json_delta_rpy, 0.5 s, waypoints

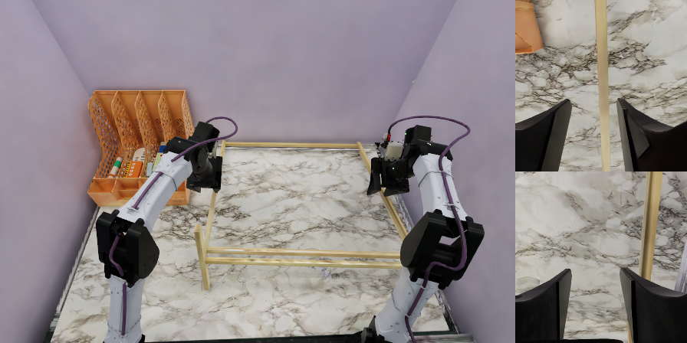R 423 -411 158, 38 10 -92, -3 -99 -12, 51. L 451 132 155, 40 -5 -92, -7 -100 3, 51. Camera -56 5 872, 62 -4 -78, -4 -100 2

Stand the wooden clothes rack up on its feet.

{"right": {"position": {"x": -16.6, "y": -55.1, "z": -31.5}, "rotation": {"roll": -6.2, "pitch": 9.9, "yaw": -0.4}, "grip": 0.57}, "left": {"position": {"x": -15.8, "y": -5.9, "z": -30.5}, "rotation": {"roll": 2.7, "pitch": 11.1, "yaw": 1.1}}}
